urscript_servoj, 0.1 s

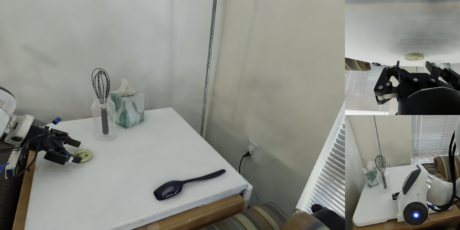R joints 57 64 -33 -98 -71 154 145, 657 202 26, 68 -47 -57, 57 82 -1, 88. Camera 310 -354 477, 77 46 -44, 54 -84 6
servoj([0.9988, 1.1251, -0.5817, -1.7106, -1.2420, 2.6804, 2.5224])
rq_move(0)

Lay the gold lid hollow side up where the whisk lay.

servoj([0.9797, 1.1769, -0.5760, -1.6489, -1.2336, 2.6764, 2.5322])
